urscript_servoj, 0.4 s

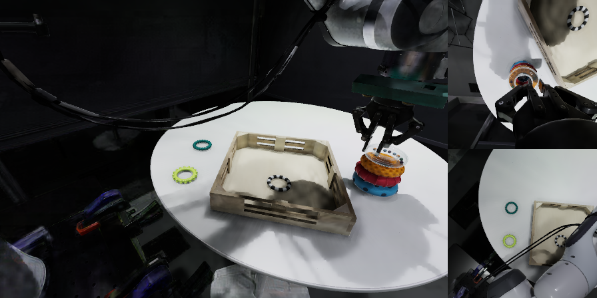R joints -15 53 -5 -68 3 119 -20, 724 -240 99, 0 1 -100, -3 100 1, 23. Camera 169 -328 361, 57 64 -52, 75 -66 0
servoj([-0.2701, 0.9181, -0.0812, -1.1890, 0.0471, 2.0796, -0.3524])
rq_move(189)

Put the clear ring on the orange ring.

servoj([-0.2701, 0.9181, -0.0803, -1.1890, 0.0471, 2.0795, -0.3524])
rq_move(119)
